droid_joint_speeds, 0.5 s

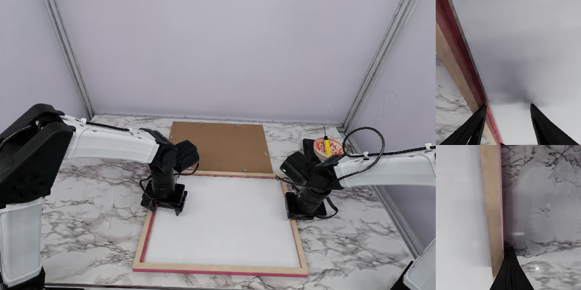R joints 38 97 51 -37 6 37, 250 -234 14, 19 0 -98, 0 -100 0, 0. L joints -45 113 76 -55 -1 -39, 246 155 26, 0 3 -100, -11 -99 -3, 69. Camera -167 24 640, 76 -2 -65, 1 -100 4

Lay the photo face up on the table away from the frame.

[0.00, 0.00, 0.00, 0.00, 0.00, 0.00, 1.00, 0.10, -0.08, -0.12, 0.15, 0.16, 0.09, 0.32]
